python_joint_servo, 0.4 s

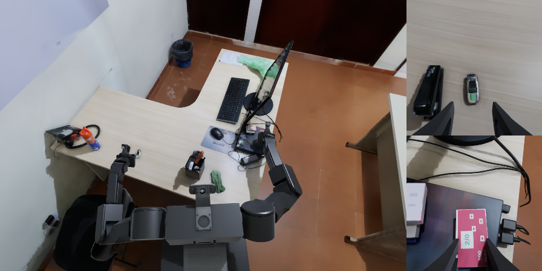R joints -38 37 35 -61 -49 -14 38, 614 -411 55, 71 -9 -70, -13 -99 0, 26. L joints 7 -40 3 90 42 -12 -45, 478 409 106, 79 -14 -60, -17 -99 1, 40. Camera -189 3 1321, 54 -2 -84, -4 -100 -1
right.servo_j([-0.664, 0.640, 0.604, -1.058, -0.860, -0.238, 0.668])
right.gripper.move(0.026)
left.servo_j([0.124, -0.697, 0.045, 1.568, 0.734, -0.210, -0.790])
left.gripper.move(0.040)

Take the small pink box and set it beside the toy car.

right.servo_j([-0.647, 0.707, 0.586, -1.191, -0.883, -0.223, 0.747])
right.gripper.move(0.021)
left.servo_j([0.135, -0.693, 0.035, 1.569, 0.733, -0.228, -0.792])
left.gripper.move(0.041)
